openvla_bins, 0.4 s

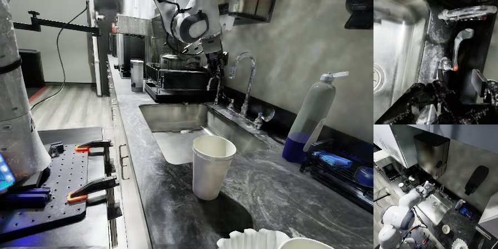R 150 -224 847, 28 62 73, 73 -63 26, 45. Camera 291, 11 -91 -39

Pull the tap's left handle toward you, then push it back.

135 132 137 130 135 132 129
